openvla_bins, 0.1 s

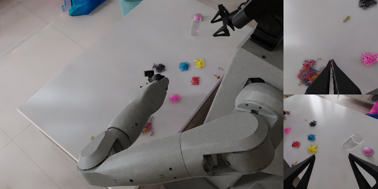R 373 -342 1453, -75 34 57, 1 -85 52, 89. L 34 11 1340, -16 25 95, 97 -13 20, 5. Camera 1209, 0 -52 -85

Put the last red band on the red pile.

128 128 128 128 128 128 254 138 124 131 129 131 134 4
